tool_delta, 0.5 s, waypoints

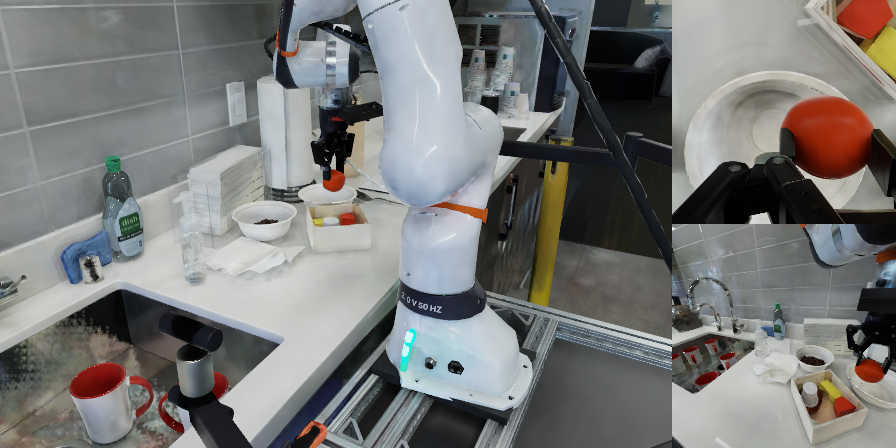R -7 403 1255, -1 100 -1, -63 -1 -78, 47. Camera 526, 0 39 92, 100 0 0

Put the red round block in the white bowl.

R483491498501500504459
